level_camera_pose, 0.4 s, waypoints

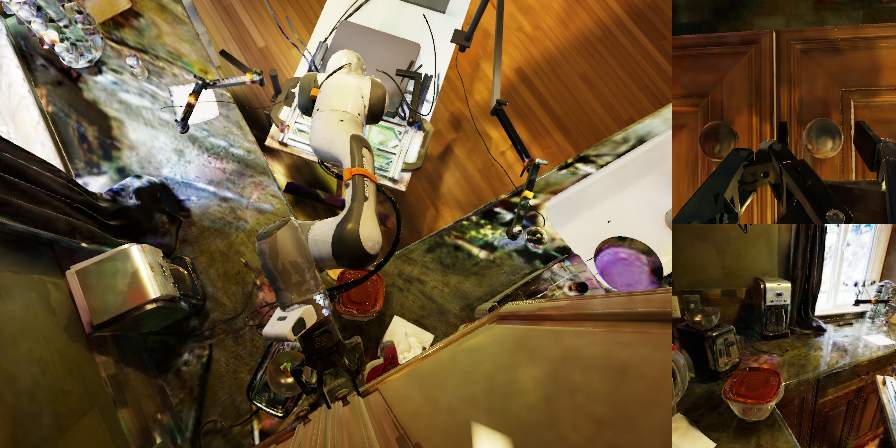R 12 797 -142, 35 39 -85, 92 0 38, 52. Camera 1396, 0 97 23, 100 0 0
R503699215535539415592500538052

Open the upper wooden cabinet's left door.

R503700215536539416592500539007
